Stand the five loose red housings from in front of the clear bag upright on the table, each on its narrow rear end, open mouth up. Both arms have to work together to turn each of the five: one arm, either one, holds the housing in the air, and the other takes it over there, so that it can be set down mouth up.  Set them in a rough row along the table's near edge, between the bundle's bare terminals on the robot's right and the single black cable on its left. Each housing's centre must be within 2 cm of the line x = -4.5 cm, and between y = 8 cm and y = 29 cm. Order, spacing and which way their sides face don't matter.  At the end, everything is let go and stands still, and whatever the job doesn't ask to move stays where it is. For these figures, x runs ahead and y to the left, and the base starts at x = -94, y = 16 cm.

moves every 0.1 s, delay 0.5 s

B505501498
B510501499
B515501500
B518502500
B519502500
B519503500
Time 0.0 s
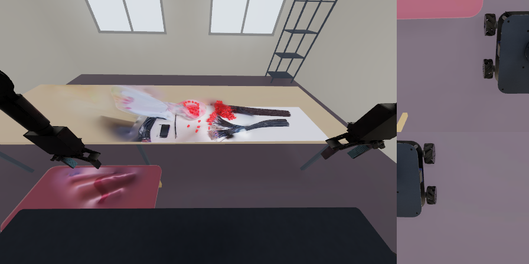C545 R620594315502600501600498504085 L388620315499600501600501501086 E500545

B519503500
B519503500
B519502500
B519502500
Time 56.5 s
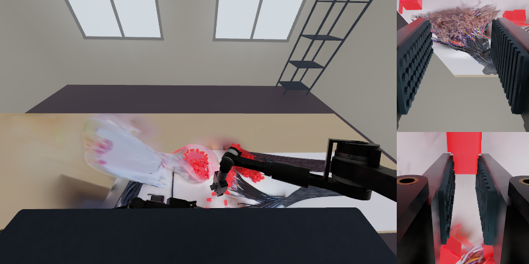C546 R534718327500600500470500595013 L511703293584554501499499600036 E500545

R499498487499504511500 L499498503
R501499492500503506500
R500500491500503505500 L499499502
R497500488499503509500 L499499503
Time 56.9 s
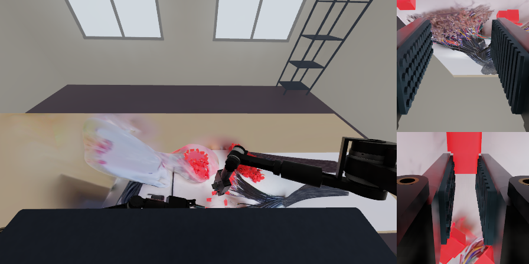C546 R533714324490599500474498597013 L511702295584554501499499600036 E500545

R501501492499502506500 L500499502
R500500492499502506500 L500499502
R497499488499503509500 L500499503
R500501492499503506500 L500499502
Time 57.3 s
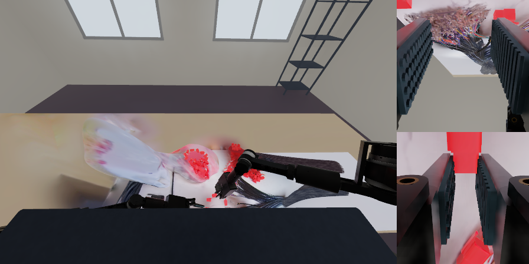C546 R531713320477597500478495597013 L510702296584554501499500600036 E500545

R500501491499503506500 L501499501
R498500488499503509500 L502499502
R501501491499502505500 L502499502
R500500491498503505500 L502500501
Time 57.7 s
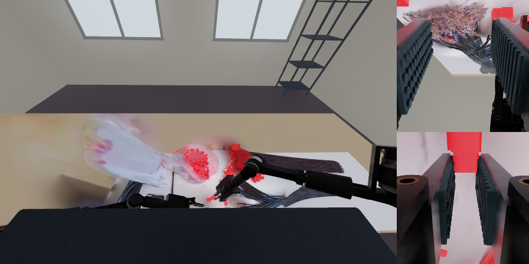C546 R531713316466594499483494598013 L510701297585553501499500600036 E500545

R497499488498503509500 L503500500
R500501491499502506500 L502500500
R500500492499503505500 L502500500
R498499491499502507500 L503500500
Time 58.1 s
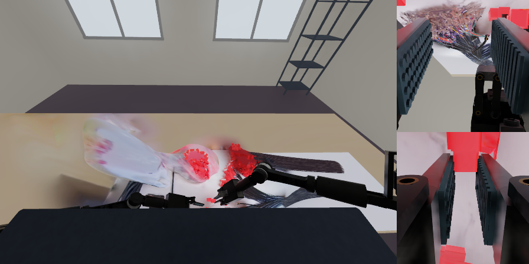C546 R531713311458591499486495599013 L510701298584554501499500600036 E500545

R499500491498502506500 L503500500
R499499492498503506500 L502500500
R499498492498502506500 L502500500
R500499492498503505500 L502499500
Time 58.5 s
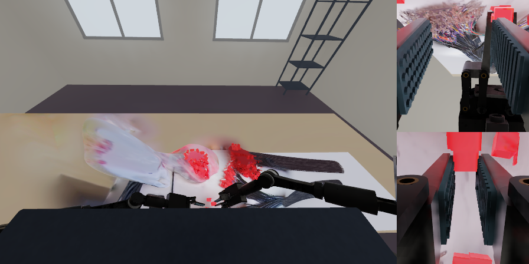C546 R530713308450587499489495599013 L511701298584554501499500600036 E500545

R499499493498502505500 L502500501
R499499494499501504500
R500498496499502504500 L501500500
R500497496499502504500 L501499500
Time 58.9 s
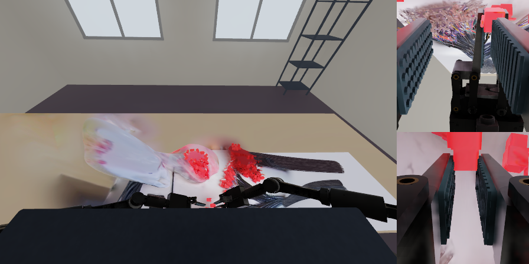C546 R529712304441581499492496600013 L512701298584553501499500600036 E500545

R499497496498502503500 L502499500
R499498496499501503500
R500498497499501503500
R500499498
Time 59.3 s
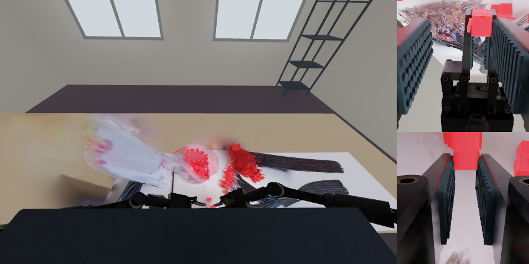C546 R528711302436577499494497600013 L513701298584554501499500600036 E500545

R500498498499501501500 L501500500
R500498498500500502500
R500498498
R499498498499501502500 L501500500
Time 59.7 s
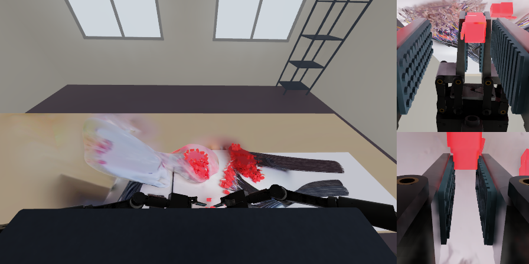C546 R528710301432574499496498600013 L513701298584554501499500600036 E500545

R500498499
R499498498499501502500
R500499499
R500498498499501502500 L501500500
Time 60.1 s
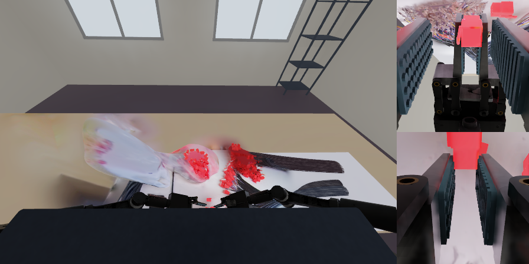C546 R528709300431572499496498600013 L513701298585553501499500600036 E500545

R500498498
R500498499499501502500 L501500500
R500498499
R500498498499501502500
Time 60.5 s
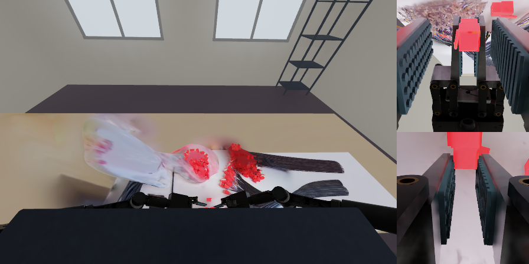C546 R528708299429571499497499600013 L514701298584553501499500600036 E500545

R500500499
hold
hold
hold
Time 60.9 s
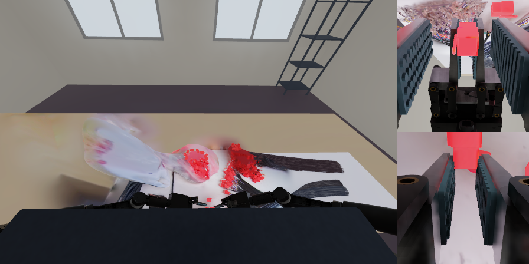C546 R528707299427569499499500600013 L514701298585553501499500600036 E500545

hold
L506502501
L511503501
L513503500
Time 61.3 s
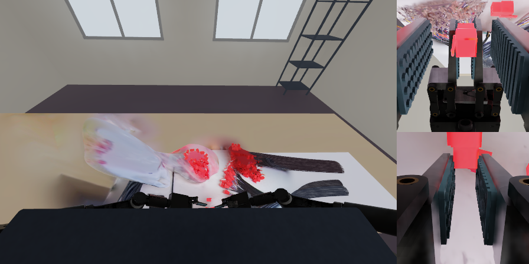C546 R528707299426568499499500600013 L514701298584553501499500600036 E500545

L512503500
L511503500500500499495
L509502500500500499495
L507501500
L506501500
L504501500500500500494
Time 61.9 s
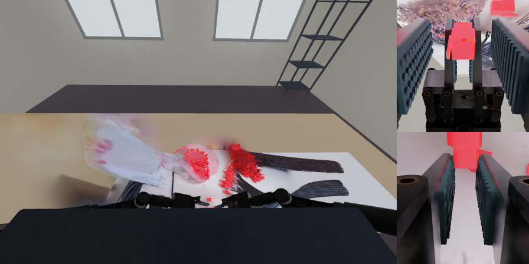C546 R528707299426568499499500600013 L518702298584554501499500600036 E500545

L503501500500500500495
L501501500500500500494
L501500499500501500494
L500500499500500500495
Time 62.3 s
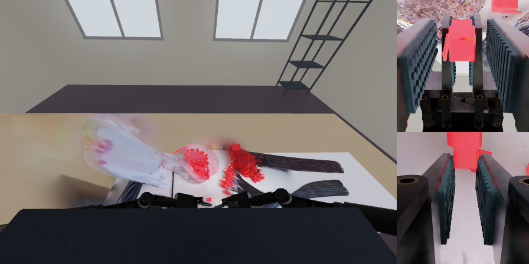C546 R528707299426568499499500600013 L522703299585553501499500600030 E500545

L500500500500500500494
L499500501500500500494
L500500500500500500495
R500500500500500500524 L500500500500500500494
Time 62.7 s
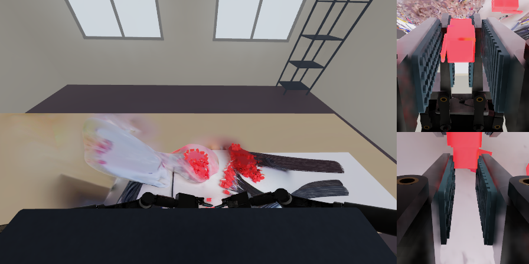C546 R528707299426568499499500600013 L522703299585553501499500600023 E500545

R500500500500500500524 L500500500500500500507
R500500500500500500519
R500500500500500500505
R506502501498501498500 L497498498500500501500
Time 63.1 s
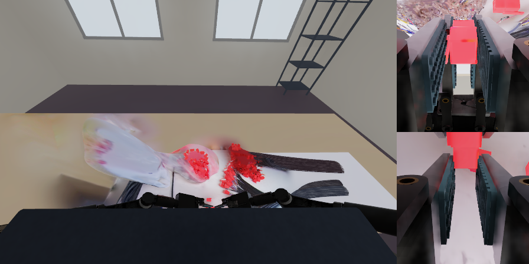C546 R528707299427568499499500600013 L522703298585553501499500600018 E500545

R511504501496503497500 L493496497500500502500
R511503505494507495500 L493500495500500505500
R511502509491510493500 L495505493500500507500
R510500511491510492500 L498505493501501508500
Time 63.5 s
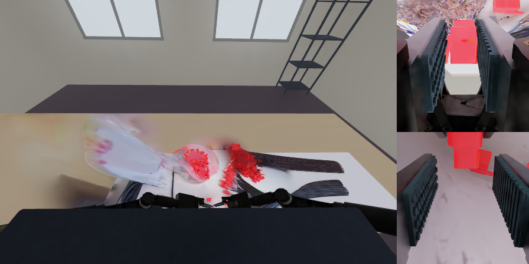C546 R528707299426568499499500600035 L522703298585553501499500600018 E500545

R509500512491511492500 L499505494501500508500
R509500512491511492500 L499504495502501507500
R508499512492511492500 L499504495502501507500
R508499513493511492500 L499504495501501508500
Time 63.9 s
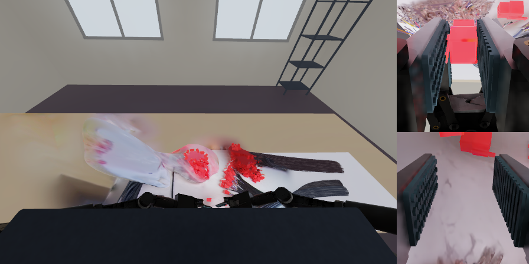C546 R532709300431573499510511599035 L520703296581558500499502600018 E500545

R508499512492511492500 L499503495501501508500
R508499511492512492500 L500503496501501507500
R507499511493512491500 L500503496501501507500
R506500510494512491500 L500503496501500507500
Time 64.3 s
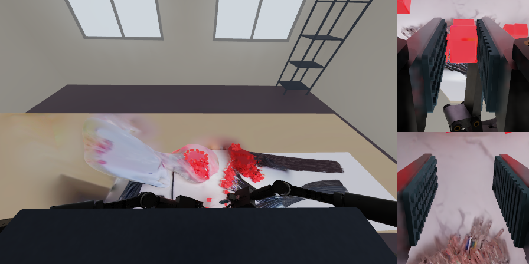C546 R536709304440580499528522593035 L519706294575566501497502600018 E500545

R505499510494512492500 L500502497501500507500
R504499508494513492500 L500502497500500508500
R504499507495514492500 L500502497500500508500
R504500507495513492500 L501501497501501507500
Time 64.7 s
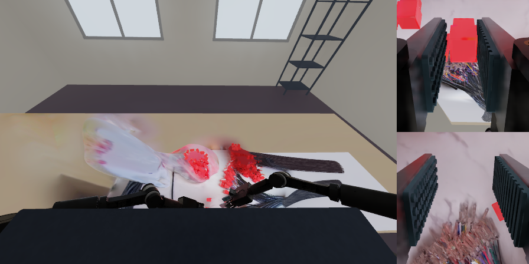C546 R540709309452588499551529581035 L519708292566575500497502600018 E500545

R503500506495513492500 L500502497500501507500
R503499505496514492500 L500502497500500507500
R502499505496514492500 L500502498500499507500
R503500505497514492500 L501501498500500507500
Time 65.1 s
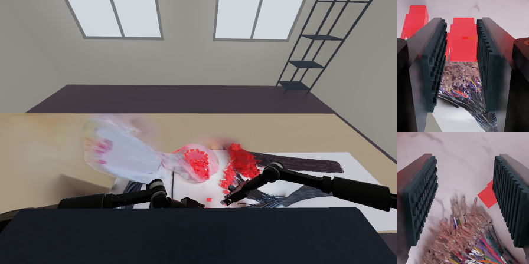C546 R542709312463593499570529565035 L518709290557582501496502600018 E500545

R502500504497514492500 L501501497500500508500
R502500504497514492500 L501502497500500508500
R502500504498514493500 L501502497500500507500
R501500503499508496500 L501500498500500504500
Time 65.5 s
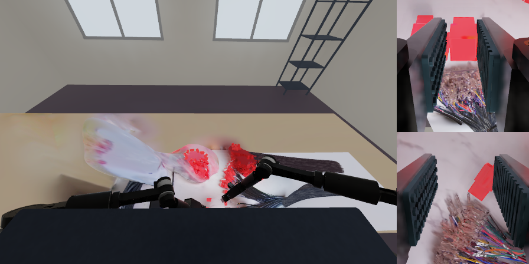C546 R544709314473596499584524548035 L518709289549587500496502600018 E500545

R501501502499507496500 L501500498501500504500
R502501502499510494500 L500501498500500505500
R501501501499509495500 L501501498500500504500
R500502500500508495500 L500501499500500504500
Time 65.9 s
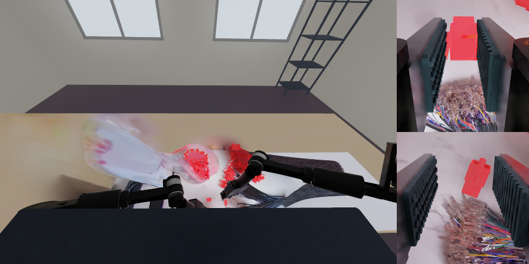C546 R545709316485599499596514524035 L518710288537593500496501600018 E500545

R501502499500508495500 L500501499500500504500
R499502499500508496500 L501501498500499504500
R500501500500507497500 L501501498500500503500
R499501499500503498500 L501501498
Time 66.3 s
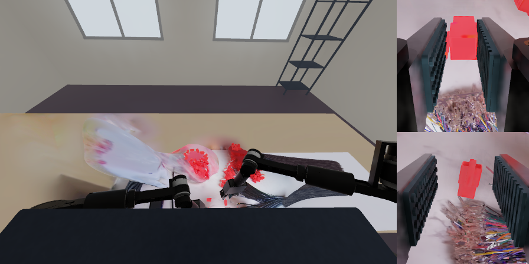C546 R546710317492600499599508512035 L518711287532595501496501600018 E500545

R500502498
R500502498500501499500 L500501498
R500502498 L500502498500500501500
hold
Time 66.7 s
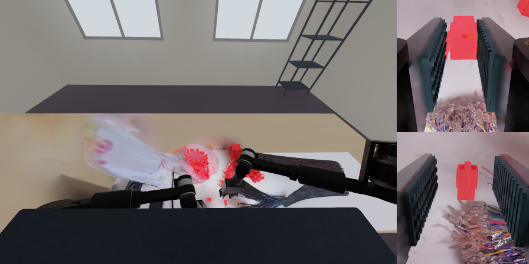C546 R547710317498600500600502501035 L518711287527596501495501600018 E500545

L500501499
R499501499 L500501498
R500502499 L500501498
R500502498 L500502498
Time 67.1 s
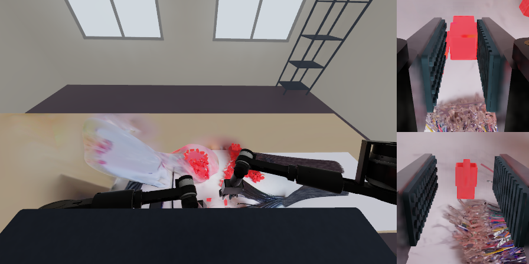C546 R547711316500600500600500498035 L518712286526597501495500600018 E500545

R500501499
hold
hold
hold
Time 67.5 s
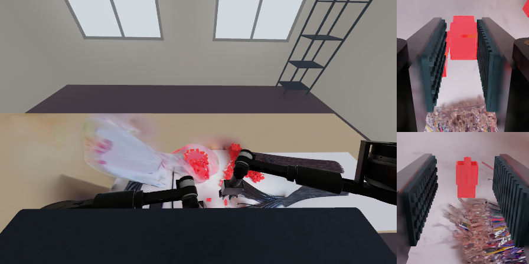C546 R547711316500600500600500498035 L518712286525597501496500600018 E500545

hold
R500505496500501500500
R500508492
R500511493
R500513495
R500512497500500500495
R500510499500500500495
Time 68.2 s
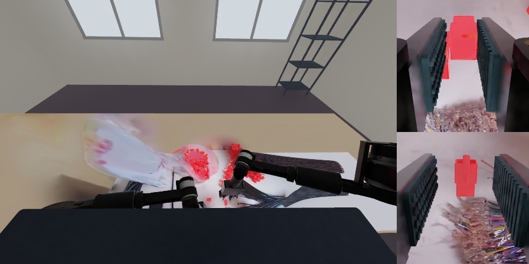C546 R547712315500600500600500498035 L518713285525597501496501600018 E500545

R500508499499500500495
R499507499
R499504498500501500495
R499503498500501500495
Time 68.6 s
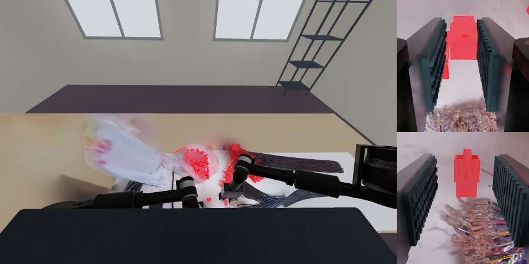C546 R547717314500600501600500498035 L518713285525597501496500600018 E500545

R500502499500500500494
R500500500500500500494
R500500500500500500495
R500500500500500500494
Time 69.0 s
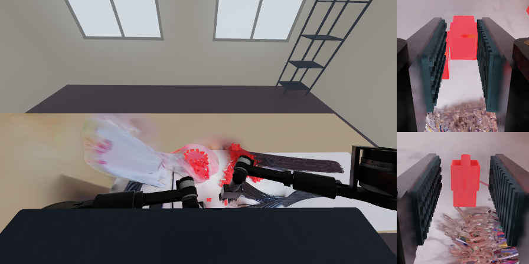C546 R547720313500600501600500497029 L518713285525597501496500600018 E500545

R500495499500500500494
R500489500500500500495
R500487501500500500494
R500487502500500500495
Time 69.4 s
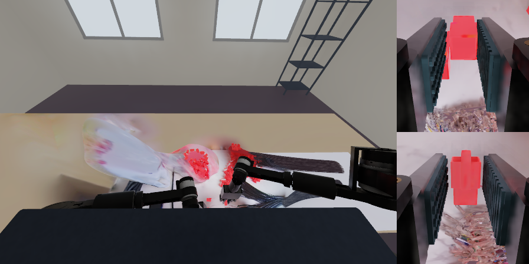C546 R547720313501600500600499497020 L518713285525597501496501600018 E500545

R500490506500500500495
R501494510500500500507
R500503509
R500509506
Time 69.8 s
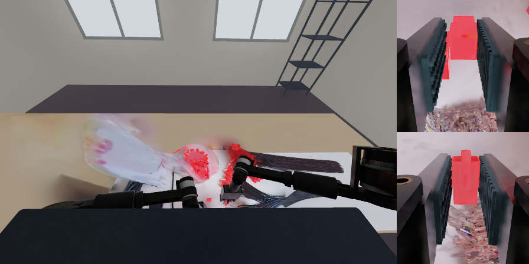C546 R546718312500600500600500498016 L518713285525597501496501600018 E500545

R500511503
R499511501
R499508500
R500505500
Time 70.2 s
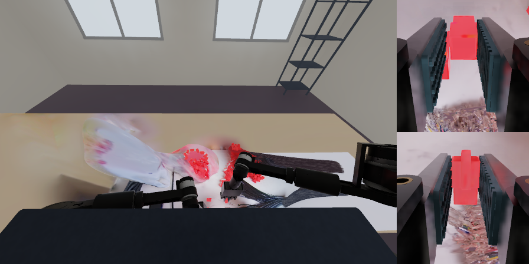C546 R547715316501600500600499497016 L518713285525597501496501600018 E500545

R500503500
R500503500
R500502500500500500521
R500501500500500500521
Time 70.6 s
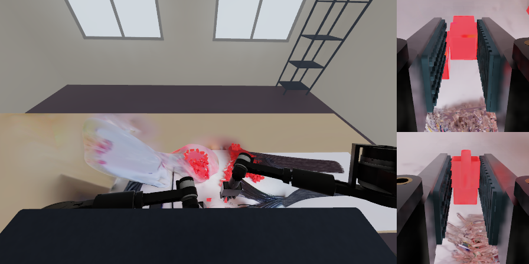C546 R547719316500600500600500497016 L518713285525597501496501600018 E500545

R500500500500500500516
hold
hold
hold
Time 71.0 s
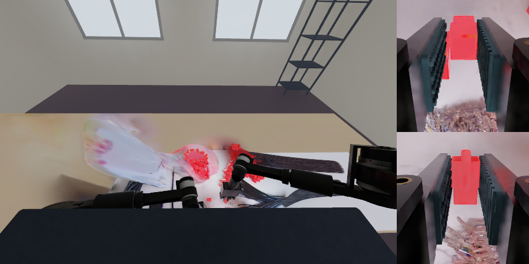C546 R547720316500600500600500496018 L518713285525597501496501600018 E500545

hold
hold
hold
hold
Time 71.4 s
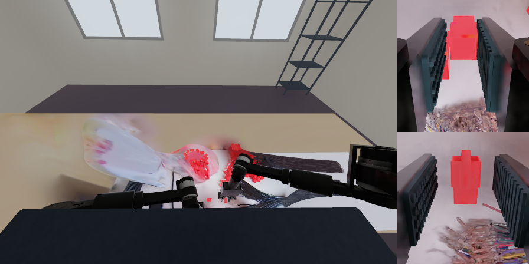C546 R547720316500600500600500496035 L518713285525597501496501600018 E500545

hold
R500494500
R499488500
R500487500
R500488501
R500490501
R500490501
R501491501
R501492502
R500494503
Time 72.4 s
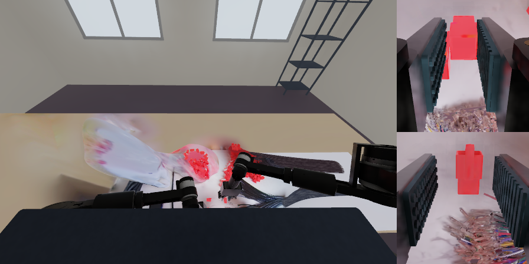C546 R546716316500600500600500497035 L518713285525597501496501600018 E500545

R500495504
R500496504
R500496503
R500497504
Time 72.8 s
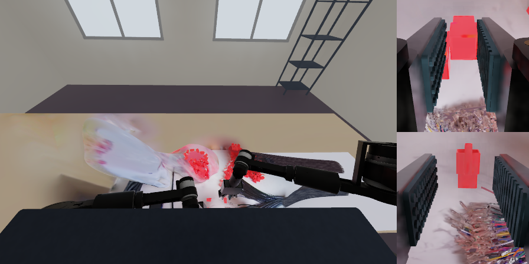C546 R546712317500600500600500498035 L518713285525597501495501600018 E500545

R501498504
R500498504
R500498504
R500499503
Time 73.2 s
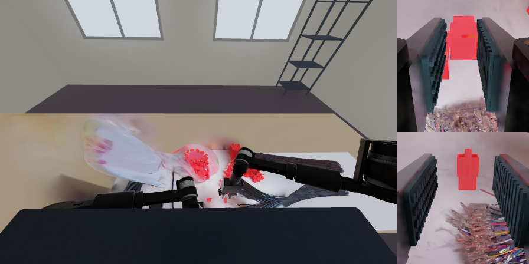C546 R546710318500600500600500497035 L518713285525597501495501600018 E500545

R500500503
R500501503
hold
R500501500
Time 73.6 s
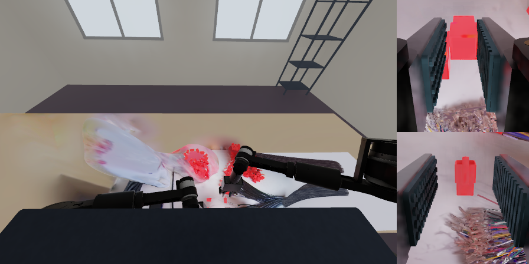C546 R547709320500600500600500497035 L518713285525597501495501600018 E500545

R500501499
R500502498
R500502498
R500502498
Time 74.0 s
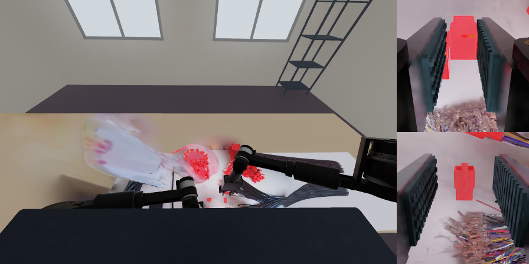C546 R547709321501600500600499497035 L518713285525597501495501600018 E500545

R500502499
R500502499
R500501498
R500502498
R500502498
R499502498
